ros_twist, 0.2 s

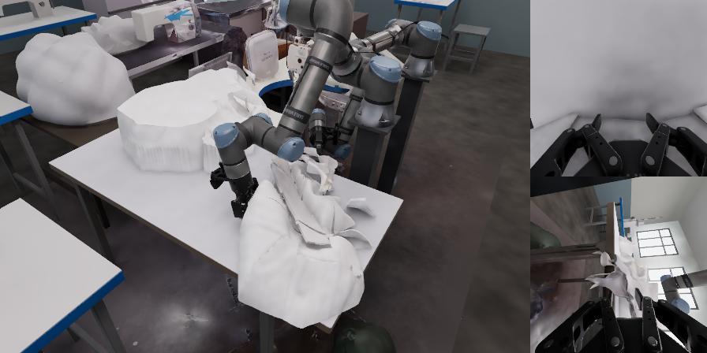R 150 465 -16, -48 87 -9, 2 11 99, 47. L 173 900 -17, -26 -5 -97, 20 -98 0, 88. Camera -351 1600 810, 44 -66 -61, -83 -56 1

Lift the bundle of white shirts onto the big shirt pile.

right_twist: {linear: {x: 0.010, y: -0.010, z: 0.007}, angular: {x: 0.00, y: 0.00, z: 0.00}}
right_gripper: {position: 0.008}
left_twist: {linear: {x: -0.043, y: -0.006, z: 0.000}, angular: {x: -0.02, y: -0.01, z: 0.14}}
left_gripper: {position: 0.088}
